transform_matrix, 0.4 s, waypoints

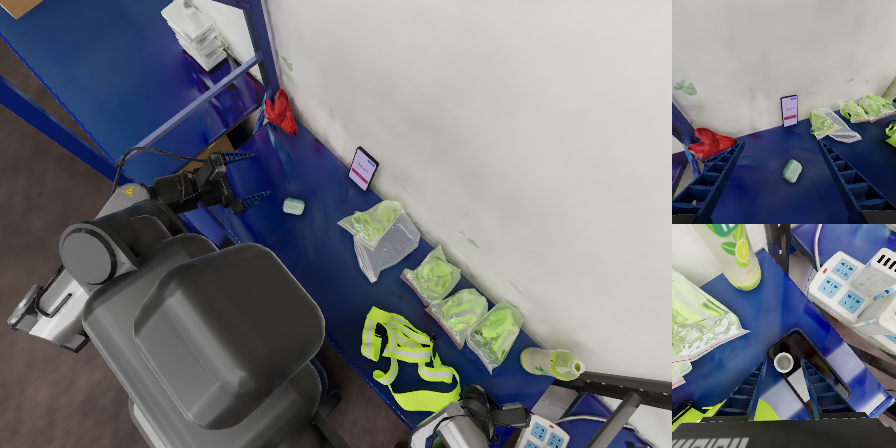R 312 -459 48, 41 -24 -88, -51 -86 0, 50. L 246 308 227, 93 -27 -26, -28 -96 0, 101. Camera 144 -105 1104, 18 21 -96, 76 -65 0
right matrix: 0.758 -0.508 0.409 0.312 -0.448 -0.861 -0.241 -0.459 0.474 -0.001 -0.880 0.048; gripper: 0.050
left matrix: 0.250 -0.283 0.926 0.246 -0.079 -0.959 -0.272 0.308 0.965 -0.005 -0.262 0.227; gripper: 0.101

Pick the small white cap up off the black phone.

right matrix: 0.760 -0.505 0.409 0.316 -0.446 -0.863 -0.237 -0.460 0.473 -0.002 -0.881 0.024
